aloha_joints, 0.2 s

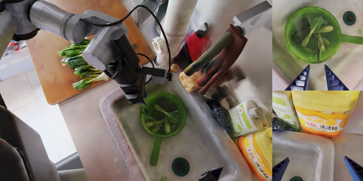R joints -10 -8 -6 -138 -15 87 -93, 437 -217 252, 80 13 -59, 17 -99 1, 103. L joints -39 66 -38 -120 71 65 69, 356 134 184, 23 -43 -87, -59 -78 22, 29. Camera 227 -32 854, 17 30 -94, 87 -49 0
[-0.675, 1.145, -0.667, -2.103, 1.237, 1.139, 1.199, 0.28, -0.181, -0.147, -0.102, -2.413, -0.256, 1.518, -1.624, 1.00]

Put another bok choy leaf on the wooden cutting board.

[-0.805, 1.084, -0.814, -1.954, 1.287, 1.084, 1.415, 0.28, -0.181, -0.147, -0.102, -2.413, -0.256, 1.518, -1.624, 1.00]
